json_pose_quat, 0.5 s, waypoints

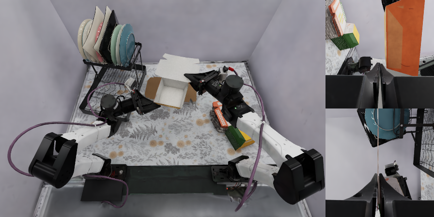R 327 -76 339, 77 64 -1, -3 2 -100, 2. L 231 51 266, 32 -94 11, -23 3 97, 0. Camera -140 6 849, 52 3 -86, 2 -100 -2
{"right": {"position": [0.327, -0.076, 0.339], "rotation": [0.643, -0.637, 0.313, -0.288], "gripper": 0.002}, "left": {"position": [0.231, 0.051, 0.266], "rotation": [0.716, 0.668, 0.040, 0.200], "gripper": 0.000}}

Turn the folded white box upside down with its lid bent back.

{"right": {"rotation": [0.643, -0.637, 0.312, -0.289], "gripper": 0.000}, "left": {"position": [0.236, 0.049, 0.271], "rotation": [0.715, 0.672, 0.048, 0.187]}}
